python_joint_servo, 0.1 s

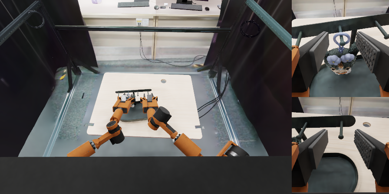R joints 124 -100 -135 -62 -29 52 56, 592 -13 196, 86 6 -50, 6 -100 0, 41. L joints -90 -94 140 -82 57 48 -68, 598 120 186, 87 -11 -49, -12 -99 0, 41. Torso joints 18. Base. Camera 58 -1 932, 58 0 -82, 0 -100 -1
right.servo_j([2.172, -1.750, -2.355, -1.087, -0.504, 0.900, 0.981])
right.gripper.move(0.041)
left.servo_j([-1.571, -1.642, 2.449, -1.424, 0.994, 0.831, -1.194])
left.gripper.move(0.041)
torso.move(0.018)
base.move(0.000, 0.000, 0.000)

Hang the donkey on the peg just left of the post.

right.servo_j([2.168, -1.724, -2.398, -1.159, -0.477, 0.959, 0.986])
right.gripper.move(0.042)
left.servo_j([-1.529, -1.620, 2.473, -1.521, 0.985, 0.879, -1.152])
left.gripper.move(0.042)
